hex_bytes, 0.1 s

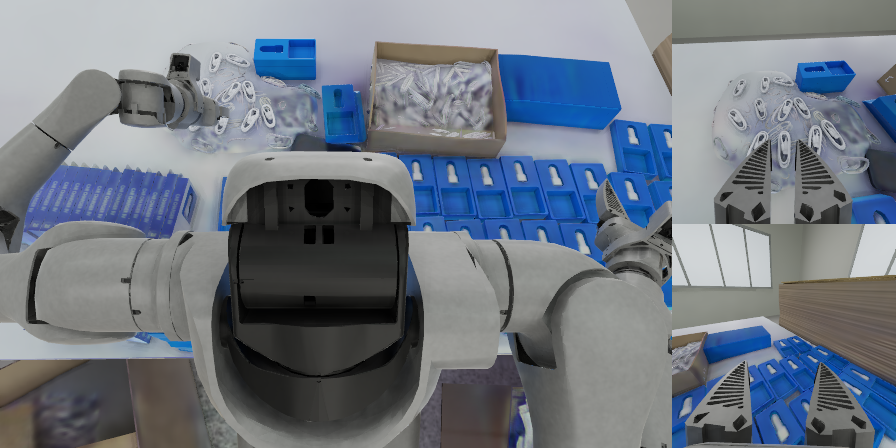R 565 651 367, 54 38 75, 81 0 -58, 119. L -279 758 669, 6 79 61, 100 -1 -10, 44. Camera 810, 1 90 44, 100 -1 0

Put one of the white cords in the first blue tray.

80080080080080080001C7F1800843800800800A3B
